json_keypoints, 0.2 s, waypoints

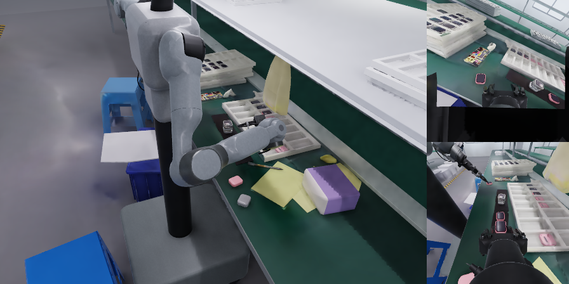R 275 -118 58, 2 71 -71, 100 -3 -1, 42. L 187 274 65, 71 -4 -71, 28 -91 32, 65. Camera -251 -1084 878, 30 75 -59, 93 -37 0
{"right": {"points": [272.1, -202.5, 143.0, 243.8, -116.9, 58.1, 305.4, -119.0, 57.8]}, "left": {"points": [102.2, 278.9, 149.9, 198.8, 235.8, 79.0, 175.3, 312.9, 51.3]}}

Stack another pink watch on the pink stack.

{"right": {"points": [274.6, -199.4, 144.2, 254.8, -113.6, 59.6, 299.7, -115.3, 59.3]}, "left": {"points": [84.0, 315.2, 138.3, 178.6, 312.6, 52.9, 141.8, 390.4, 53.1]}}
